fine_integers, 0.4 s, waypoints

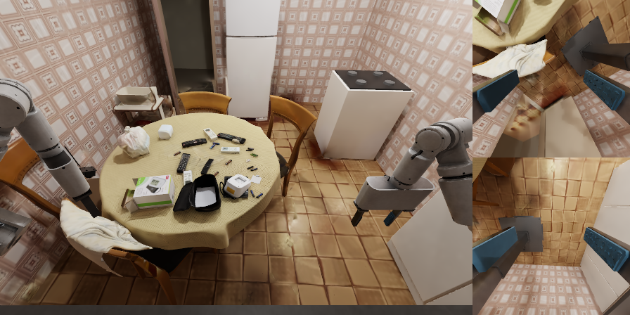R 403 -425 299, -2 -1 -100, 0 -100 1, 94. L 405 423 397, -7 -2 -100, -65 -76 6, 94. Base. Camera 56 -1 879, 75 0 -66, 0 -100 0
40330,-42504,29864,31315,8,-380,9400,40484,42310,39667,29035,-10778,-920,9400,0,0,0

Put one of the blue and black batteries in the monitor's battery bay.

40330,-42504,29864,31302,-1,-390,9400,40484,42315,39668,29026,-10796,-891,9400,1727,-968,193
